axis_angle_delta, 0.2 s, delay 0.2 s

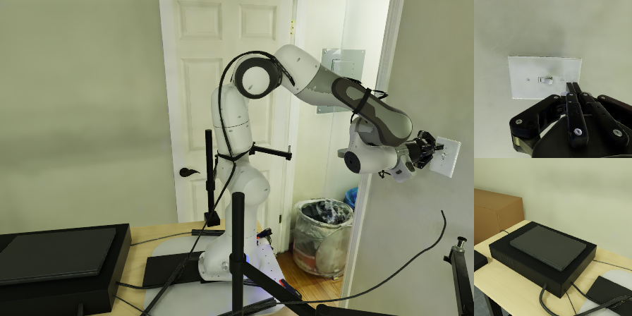R -59 -656 352, 13 -99 4, 3 4 100, 0. Camera -817 159 643, 92 -16 -35, -17 -98 0

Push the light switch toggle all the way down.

position: 0.1 0.6 -1.0; rotation: 0.77 -0.62 -0.16 3.0; gripper: 0.0
